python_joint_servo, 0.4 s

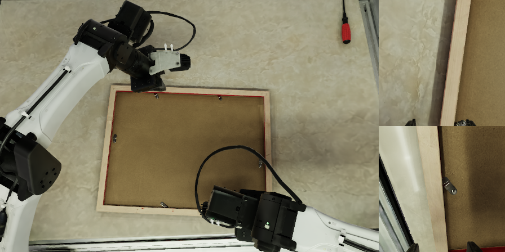R joints 70 99 66 -58 1 -12, 104 -123 62, -1 -3 -100, 99 -14 0, 44. L joints -30 145 135 -64 21 54, 445 73 65, 3 -43 -90, -100 -5 0, 42. Camera 141 9 758, 25 -1 -97, -4 -100 0
right.servo_j([1.222, 1.731, 1.154, -1.014, 0.011, -0.208])
right.gripper.move(0.044)
left.servo_j([-0.518, 2.537, 2.349, -1.119, 0.368, 0.947])
left.gripper.move(0.042)

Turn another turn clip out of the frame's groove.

right.servo_j([1.232, 1.741, 1.142, -0.977, 0.013, -0.275])
left.servo_j([-0.512, 2.576, 2.382, -1.170, 0.427, 1.078])
left.gripper.move(0.044)
